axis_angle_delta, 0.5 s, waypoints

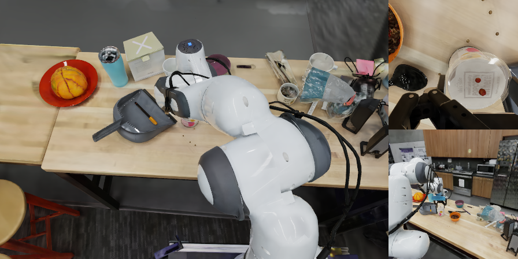R 569 192 107, -1 1 -100, -33 94 1, 78. Camera 24 171 1027, 45 1 -90, -1 -100 -1

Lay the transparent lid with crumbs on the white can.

position: 1.0 0.9 -1.1; rotation: -0.24 -0.97 0.08 0.9; gripper: 6.2
